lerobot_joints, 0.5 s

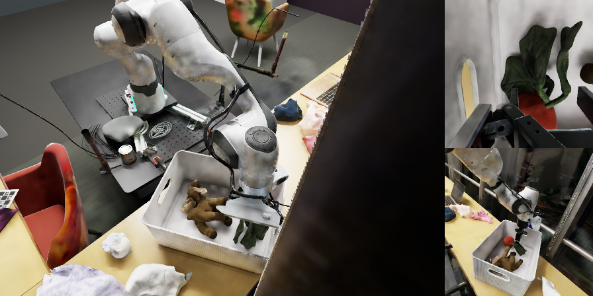R joints -5 48 5 -84 -5 134 -126, 726 -13 100, 3 1 -100, -80 -60 -2, 66. Camera 964 -311 827, -53 41 -74, 61 79 0
{"j1.pos": -5.0, "j2.pos": 48.1, "j3.pos": 4.9, "j4.pos": -84.0, "j5.pos": -4.6, "j6.pos": 133.7, "j7.pos": -125.7, "grip.pos": 75}

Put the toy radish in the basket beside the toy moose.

{"j1.pos": -5.8, "j2.pos": 34.7, "j3.pos": 6.1, "j4.pos": -84.3, "j5.pos": -3.9, "j6.pos": 118.9, "j7.pos": -125.9, "grip.pos": 74}
